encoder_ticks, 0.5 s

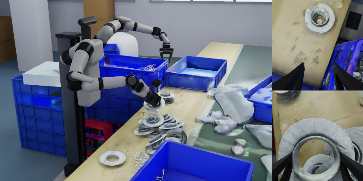R joints -28 58 -31 -121 40 40 -42, 453 -80 133, 16 73 -67, 92 -36 -17, 70. L joints -52 94 -48 -86 33 -9 -79, 379 457 238, 13 -45 -88, -96 -28 0, 44. Camera 921 -1651 801, -32 88 -34, 94 35 0
1734,2711,1693,671,2499,2508,1572,70,1459,3117,1497,1066,2426,1942,1147,44

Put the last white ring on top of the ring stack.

1656,2369,1571,696,2422,2809,1774,57,1459,3117,1497,1066,2426,1942,1147,45
